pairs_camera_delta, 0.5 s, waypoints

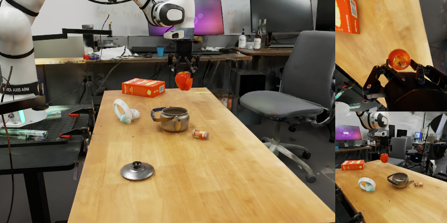R 72 -159 1344, 0 94 33, 93 12 -34, 72. Camera 435, 0 -95 -33

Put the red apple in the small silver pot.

position x=-35 y=+61 z=-188 rotation rx=+0.0 ry=-0.1 rz=+0.1 grip=-40
